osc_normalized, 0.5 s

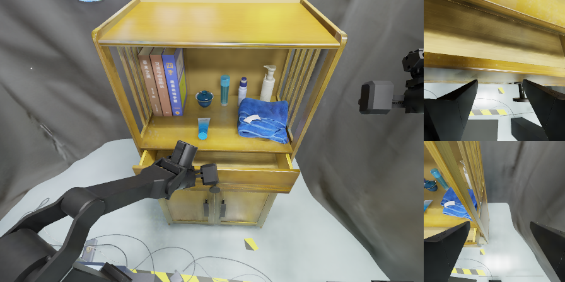R 348 -299 448, 77 1 -64, 1 -100 0, 86. L 344 143 132, 58 -23 -78, 1 -96 29, 64. Camera -45 71 719, 69 3 -72, 4 -100 0

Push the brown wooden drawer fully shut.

[0.000, 0.000, 0.000, 0.000, 0.000, 0.000, -1.00, 0.358, -0.001, -0.012, 0.000, 0.000, 0.000, -0.49]
